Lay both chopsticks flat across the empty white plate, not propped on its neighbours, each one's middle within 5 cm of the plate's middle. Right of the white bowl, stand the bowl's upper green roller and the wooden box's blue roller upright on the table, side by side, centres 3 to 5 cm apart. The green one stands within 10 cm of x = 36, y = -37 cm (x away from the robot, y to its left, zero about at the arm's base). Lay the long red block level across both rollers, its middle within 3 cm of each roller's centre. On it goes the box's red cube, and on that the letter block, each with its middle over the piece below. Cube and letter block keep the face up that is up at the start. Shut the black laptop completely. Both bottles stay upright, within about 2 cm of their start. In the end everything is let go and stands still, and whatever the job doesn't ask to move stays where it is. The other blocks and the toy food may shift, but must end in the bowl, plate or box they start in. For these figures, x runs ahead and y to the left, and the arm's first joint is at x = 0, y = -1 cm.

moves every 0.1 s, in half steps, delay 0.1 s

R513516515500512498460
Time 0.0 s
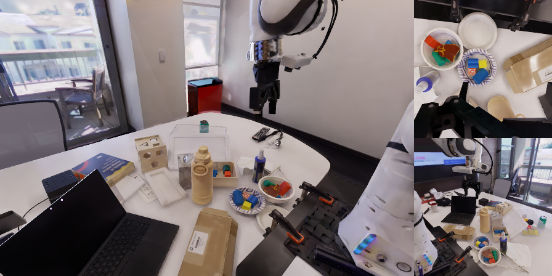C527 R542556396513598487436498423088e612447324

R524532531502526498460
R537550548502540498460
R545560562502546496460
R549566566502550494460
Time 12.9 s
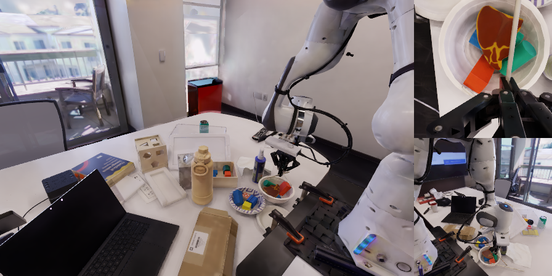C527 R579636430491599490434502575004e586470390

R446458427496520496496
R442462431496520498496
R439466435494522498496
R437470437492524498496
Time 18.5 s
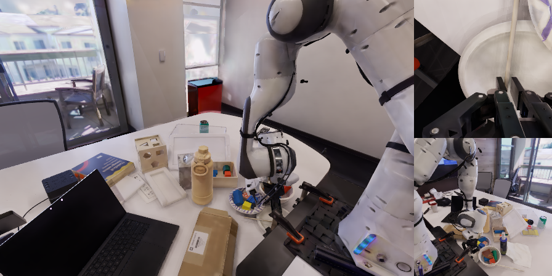C527 R566656385514594468517529594013e551484382

R487410525504476508511
R491406528505464512508
R502408532503458514500
R514418539499454514500
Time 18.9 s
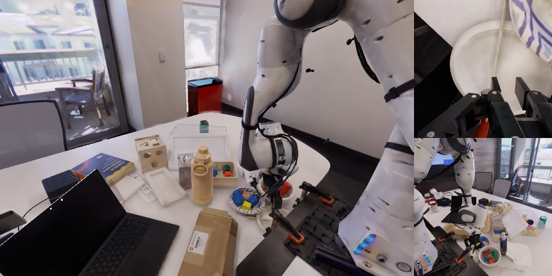C527 R564646392515596476502524597024e553477377

R526428547497452514500
R533436552495450514500
R535442554493450516500
R537450558493450516500
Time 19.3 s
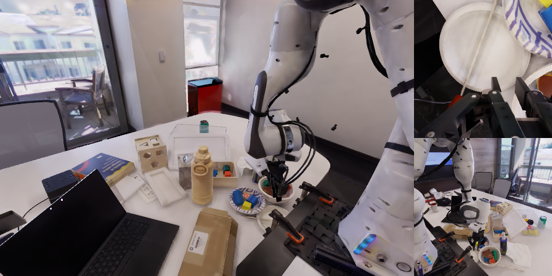C527 R568638401514597480476523594024e560469374

R539454560493450516500
R541460564495450514500
R541464566495448514500
R540470568497448514500
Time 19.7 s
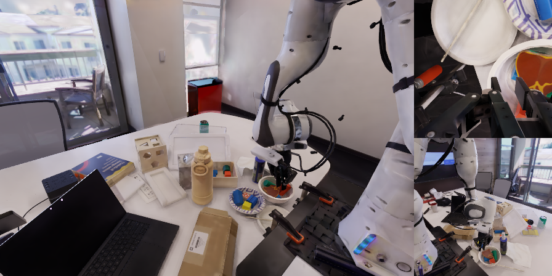C527 R575633411512598483451521585024e567466376

R538476572497448514500
R540480574499450512500
R542484576499448512500
R540490576501448512500
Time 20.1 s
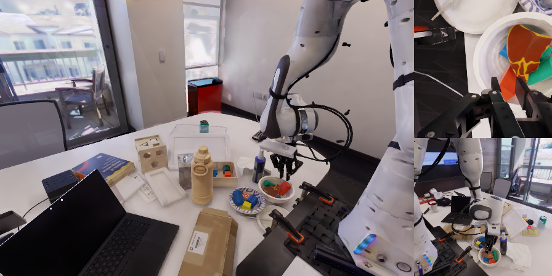C527 R582631422510599486430517570024e574465380

R538494576501448514500
R536500574503448514500
R536504574503448512500
R534514568505448512500
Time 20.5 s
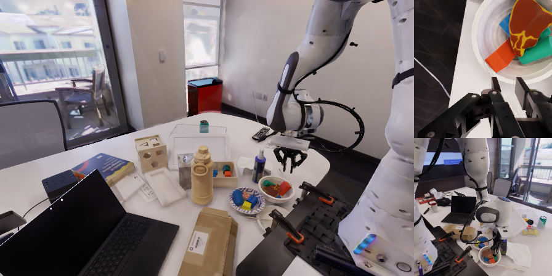C527 R587629431506599489416511552024e581465383

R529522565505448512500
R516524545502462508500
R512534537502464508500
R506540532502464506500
